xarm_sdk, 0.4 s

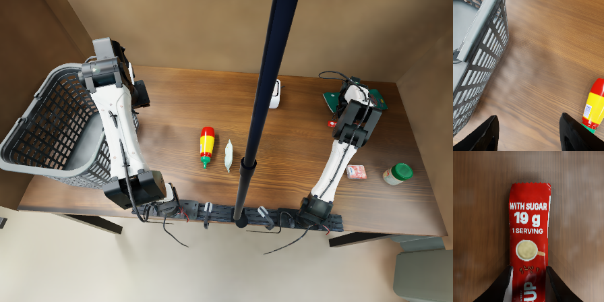R 465 -490 15, -1 -44 -90, -100 -2 2, 26. L 245 352 327, 42 18 -89, 40 -92 0, 46. Camera -188 46 881, 47 2 -88, 8 -100 2
right.set_servo_cartesian([465.2, -490.3, 15.3, 178.9, -25.9, -88.6])
right.set_gripper_position(216)
left.set_servo_cartesian([244.7, 351.8, 326.6, 179.9, -27.4, 23.6])
left.set_gripper_position(381)

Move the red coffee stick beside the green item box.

right.set_servo_cartesian([466.4, -491.2, 16.1, 179.2, -26.1, -88.7])
right.set_gripper_position(380)
left.set_servo_cartesian([244.8, 351.7, 326.7, 179.9, -27.4, 23.7])
left.set_gripper_position(383)
